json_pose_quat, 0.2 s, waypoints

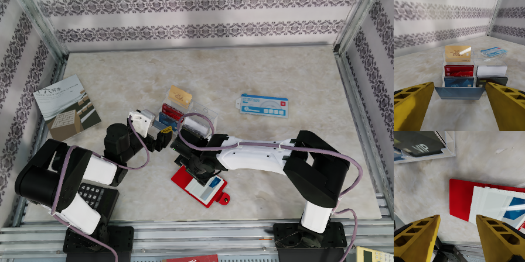R 199 34 59, 21 30 -93, -56 -75 -36, 60. L 345 138 104, 79 -55 -28, -57 -82 0, 84. Camera -159 -12 942, 49 2 -87, -1 -100 -4
{"right": {"position": [0.199, 0.034, 0.059], "rotation": [0.177, -0.933, 0.309, -0.055], "gripper": 0.060}, "left": {"position": [0.345, 0.138, 0.104], "rotation": [0.180, 0.765, -0.240, 0.571], "gripper": 0.084}}

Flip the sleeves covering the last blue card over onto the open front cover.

{"left": {"position": [0.358, 0.128, 0.105], "rotation": [0.168, 0.775, -0.244, 0.559], "gripper": 0.080}}
